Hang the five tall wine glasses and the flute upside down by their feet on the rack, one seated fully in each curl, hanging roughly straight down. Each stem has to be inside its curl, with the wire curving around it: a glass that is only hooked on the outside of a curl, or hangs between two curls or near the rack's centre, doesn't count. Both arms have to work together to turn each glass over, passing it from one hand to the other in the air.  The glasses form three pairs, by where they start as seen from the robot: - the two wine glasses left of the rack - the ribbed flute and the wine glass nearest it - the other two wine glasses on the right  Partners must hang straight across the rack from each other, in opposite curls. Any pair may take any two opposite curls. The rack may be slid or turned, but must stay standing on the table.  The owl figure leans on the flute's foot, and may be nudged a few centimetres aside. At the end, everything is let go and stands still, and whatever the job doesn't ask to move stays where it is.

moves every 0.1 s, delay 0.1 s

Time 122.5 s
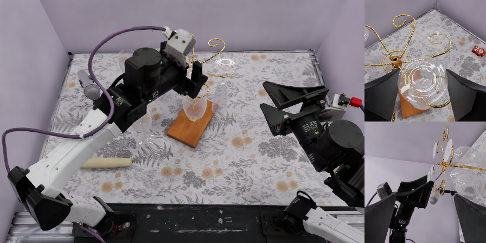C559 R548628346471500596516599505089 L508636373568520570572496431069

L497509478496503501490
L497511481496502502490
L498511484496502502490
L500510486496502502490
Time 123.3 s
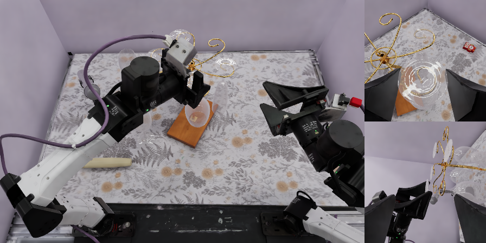C559 R548628346471500596516599505089 L511635365573519566568497426069

L508512497496501504490
L508509499497501504490
L508507501498500504490
L507505503498500503490
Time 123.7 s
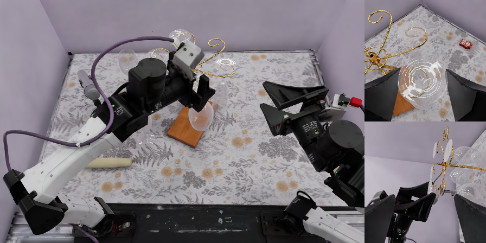C559 R548628346471500596516599505089 L514637364574522563565497424069

L505503508498498502490
L502502513499497501490
L501502515499497501490
L499502515499497501490
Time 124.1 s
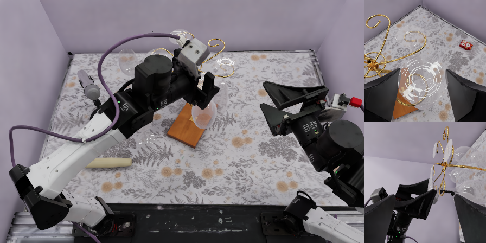C559 R548628346471500596516599505089 L517637366574522563565497424069

L499506515499497501490
L498511516499497501490
L497510513499497501490
L498506506500498499490
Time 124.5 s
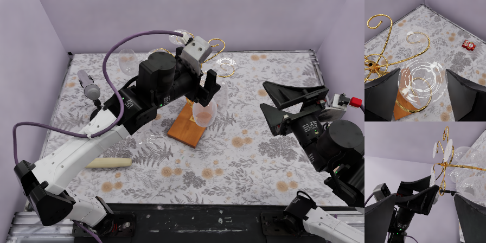C559 R548628346471500596516599505089 L518638368573523564566497425069

L499504499501499499490
L499505498
L498508498
L496509499499499500490
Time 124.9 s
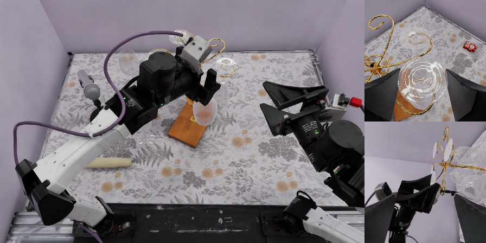C559 R548628346471500596516599505089 L518639369573522565567498426069

L496511499
L495511498499499501490
L495512498
L495510498499499501490
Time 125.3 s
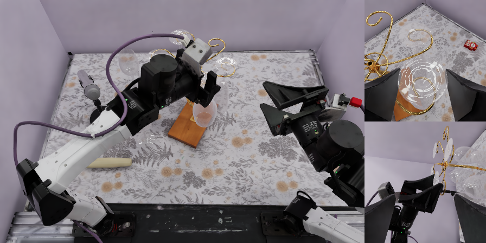C559 R548628346471500596516599505089 L518641369573523565567498426069

L495506498
L495502498
L495501498
L495501498
L495501498
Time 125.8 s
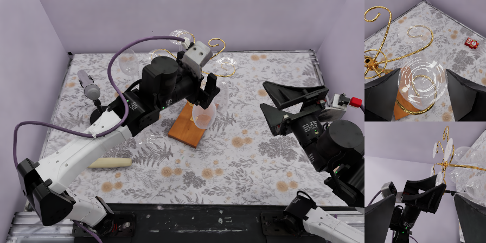C559 R548628346471500596516599505089 L518643369572524564567498426069

L496501499
L497500500
hold
L500501502
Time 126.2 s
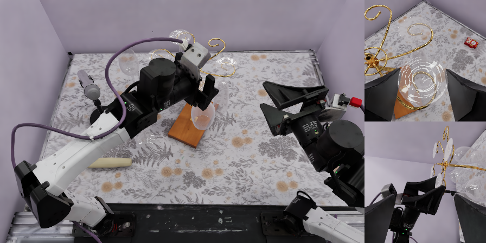C559 R548628346471500596516599505089 L517643368573524565567498426069

hold
hold
L500501501499500500514
L501501501499500500513
L501501500499500500512
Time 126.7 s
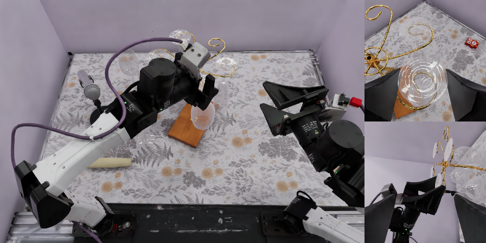C559 R548628346471500596516599505089 L517642369572523565567498426080

L501503499
L500504499
L500504500
L499507499498500502500
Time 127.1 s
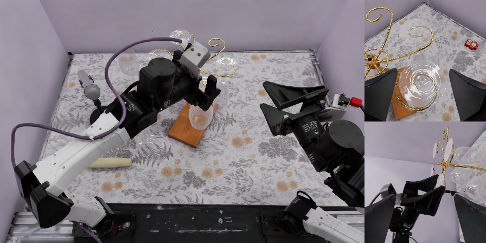C559 R548628346471500596516599505089 L517642369572523565567498426081

L498510498497500504500
L494506496495499506500
L489502495493498507500
L479491494494493509509
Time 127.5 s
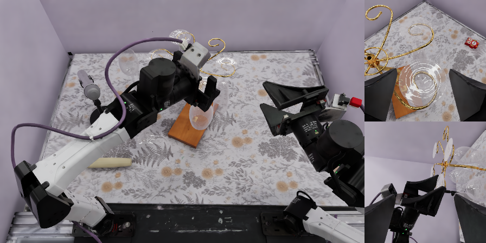C559 R548628346471500596516599505089 L516642368572526565568498426081

L472484494495489509509
L464488490496485509507
L457493488496482508500
L461500487496484507500
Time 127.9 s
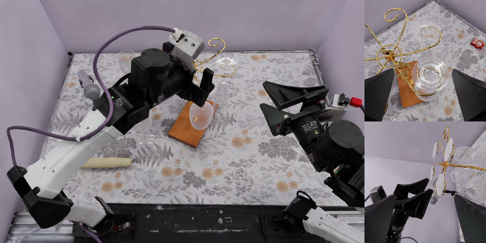C559 R548628346471500596516599505089 L509635367563529572575501434089

L457502483498484504500
L455504481500483501500
L465508485499487501500
L466523487497488501500
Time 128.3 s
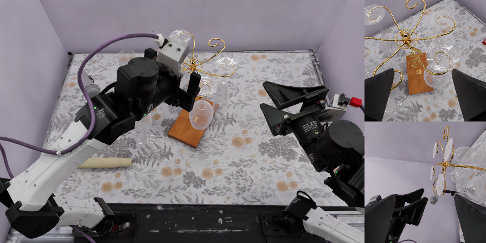C559 R548628346471500596516599505089 L497633361553528580583502444089

L470534491496489502500
L476541493494491503500
L475537495496490502500
L475532498497490500500
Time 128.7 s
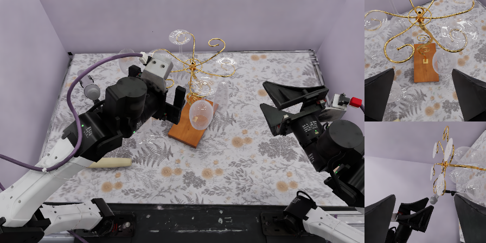C559 R548628346471500596516599505089 L489641358546531583587502451089

L475534499497490500500
L474536501497489499500
L474536504498488498500
L475534505499488498500
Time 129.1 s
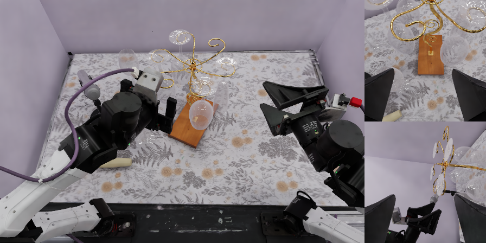C559 R548628346471500596516599505089 L483650356540533585590502457089

L475535507499487498500
L474534508500486496500
L476532509501487496500
L475534509501486496500
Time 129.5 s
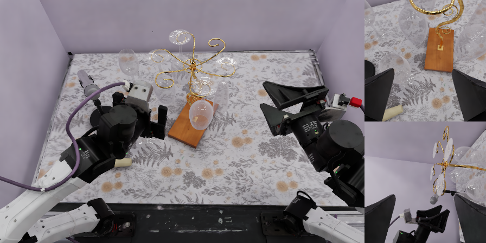C559 R548628346471500596516599505089 L474663357530534589595500468089

L475534509502485496500
L477533509502486496500
L477534508502486497500
L480530507502488497500
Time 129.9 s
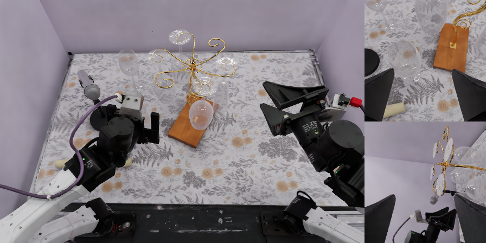C559 R548628346471500596516599505089 L468672358521532592598498478089

L482528506502489498500
L484524505501490498500
L487521504500492499500
L489518502499494500500
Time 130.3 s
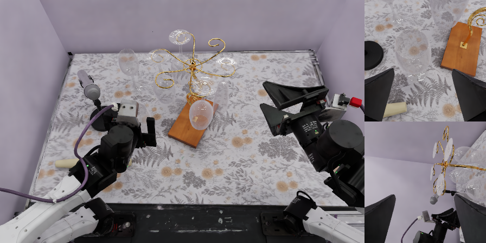C559 R548628346471500596516599505089 L464679359514531594599497486089

L491517501498496501500
L492517500497496502500
L492517500497497502500
L493518499497497503500
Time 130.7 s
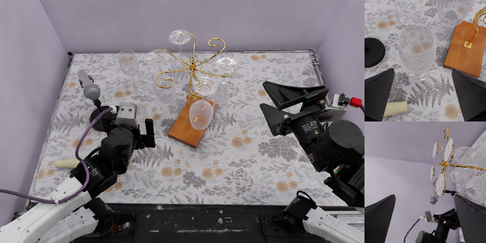C559 R548628346471500596516599505089 L462682359512531594599497488089

L492519499496497503500
L493517499497497503500
L494514500497498502500
L494512500497498502500
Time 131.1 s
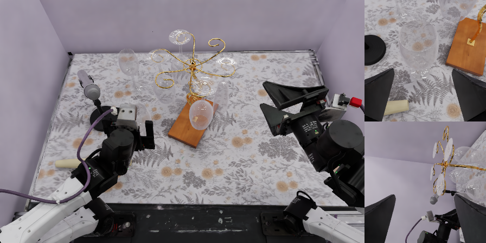C559 R548628346471500596516599505089 L462685358511532594599498489089

L495510500498498502500
L496510500498498502500
L497510499498498502500
L497509499
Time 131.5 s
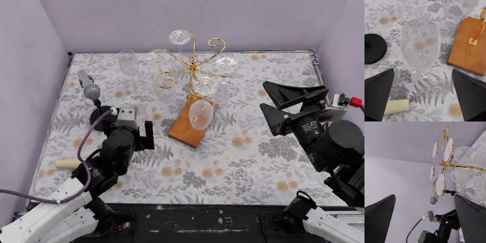C559 R548628346471500596516599505089 L461686359510533594599499490089

L497506500
L498503500
L499502500
hold
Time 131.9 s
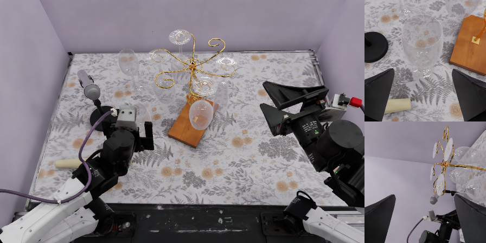C559 R548628346471500596516599505089 L460686358509533594600499491089

hold
L507498511503503497500
L514494523507506495500
L513499533507506495500
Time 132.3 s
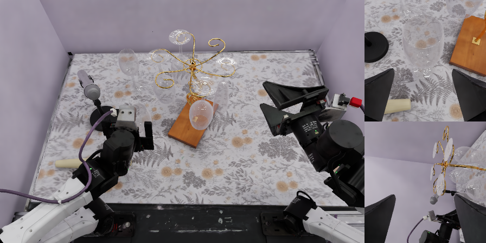C559 R548628346471500596516599505089 L460687359508533594600498492089

L513503537506506497500
L511505535505506499500
L510505533504505500500
L508506528502504501500
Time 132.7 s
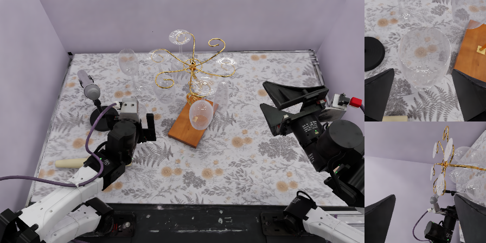C559 R548628346471500596516599505089 L461694370507533594600498493089

L505504525502503501500
L504501516501503501500
L503496509501503501500
L505491505502504500500
